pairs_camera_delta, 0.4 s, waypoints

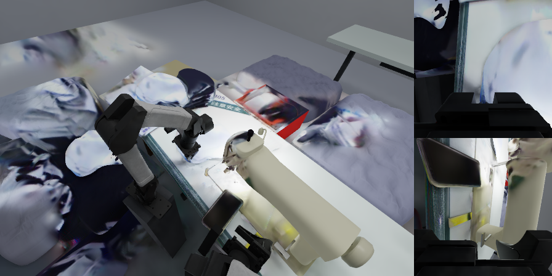R 162 328 553, 51 -12 85, 41 -84 -36, 73. L -77 92 847, -26 43 86, 74 -49 47, 7. Camera 922, 1 -65 -76

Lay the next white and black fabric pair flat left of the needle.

R: position x=+0 y=+0 z=+0 grip=+1 | L: position x=+3 y=+3 z=-2 rotation rx=+0.4 ry=+0.1 rz=-0.9 grip=-7
